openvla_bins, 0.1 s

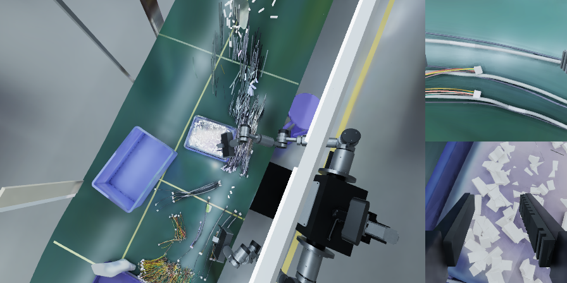R 37 47 1245, -44 18 88, -9 -98 15, 31. L 26 594 1131, -26 5 96, 37 -92 15, 92. Camera 1331, 0 -15 -99

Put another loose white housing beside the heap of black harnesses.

120 110 135 128 129 129 89 128 128 128 128 128 128 255
